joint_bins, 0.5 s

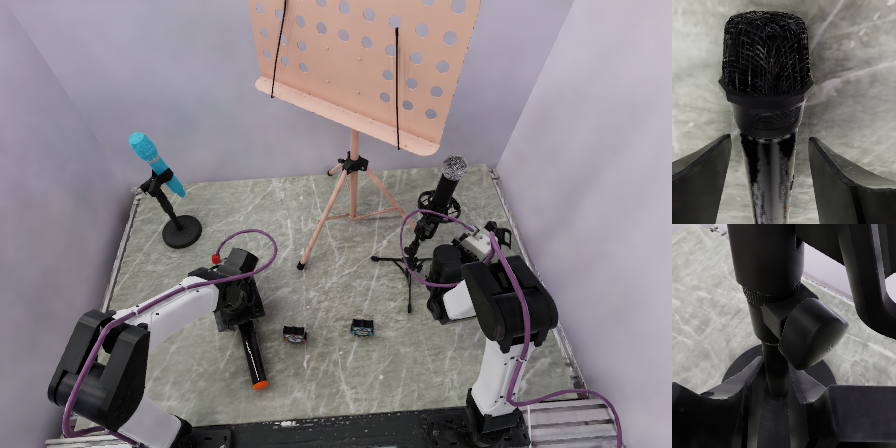R joints 7 111 31 67 55 13, 397 -393 79, 65 -75 -12, -76 -65 -4, 16. L joints -24 95 52 -35 -11 -40, 269 194 29, 26 8 -96, 30 -96 0, 57. Camera -84 -25 924, 57 -2 -82, -6 -100 -2

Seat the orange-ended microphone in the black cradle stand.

128 128 128 128 128 128 0 134 136 137 118 138 132 171
